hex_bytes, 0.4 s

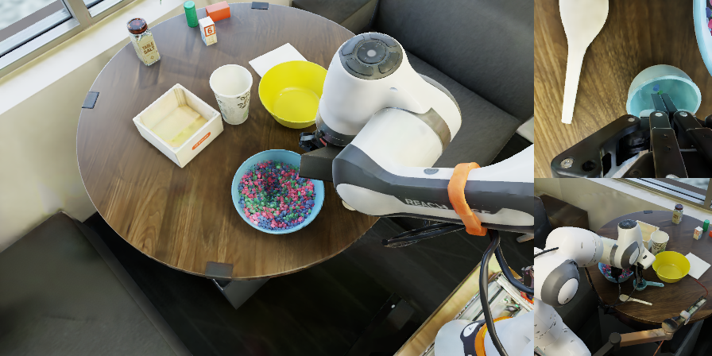R 126 627 369, 2 98 17, -99 -1 17, 3. Camera 666, 0 89 46, 100 0 0

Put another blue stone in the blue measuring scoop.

80480080A800800800FFF
